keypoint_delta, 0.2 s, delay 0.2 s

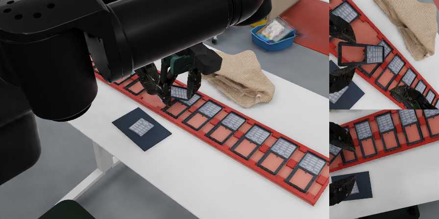R 39 663 767, 0 100 -1, -84 -1 -55, 59. L -21 696 871, 46 89 3, 3 2 -100, 54. Camera 763, 0 67 74, 100 0 0

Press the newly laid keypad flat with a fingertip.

R504494496503500503496500498 L496510483518495561483491527
